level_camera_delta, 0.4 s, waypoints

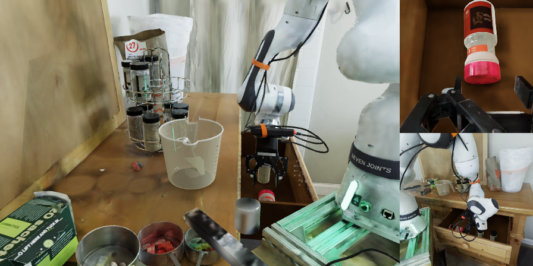R 216 535 846, -9 76 -64, -99 0 14, 68. Camera 348, 0 38 92, 100 0 0

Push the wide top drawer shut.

R531389554506506514496
